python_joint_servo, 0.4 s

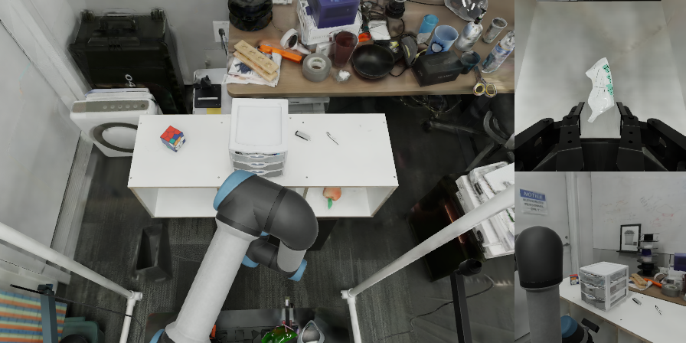R joints -206 -20 112 -213 -76 -22, 617 -88 -232, 55 0 -83, 0 -100 0, 36. Camera 89 -74 1116, 45 1 -89, 0 -100 -1
arm.servo_j([-3.598, -0.349, 1.960, -3.719, -1.326, -0.383])
arm.gripper.move(0.036)

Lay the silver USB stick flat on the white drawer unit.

arm.servo_j([-3.596, -0.357, 1.968, -3.716, -1.331, -0.368])
